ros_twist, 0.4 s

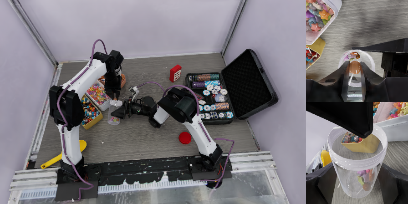R 288 136 76, 28 96 2, 69 -19 -70, 64. L 345 130 127, 10 0 -99, -8 -100 -1, 20. Camera -194 -40 894, 54 -2 -84, -7 -100 -2

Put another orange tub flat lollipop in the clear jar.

right_twist: {linear: {x: -0.005, y: 0.003, z: -0.001}, angular: {x: 0.00, y: 0.00, z: 0.00}}
right_gripper: {position: 0.022}
left_twist: {linear: {x: 0.001, y: 0.002, z: 0.000}, angular: {x: 0.00, y: 0.00, z: 0.01}}
left_gripper: {position: 0.000}
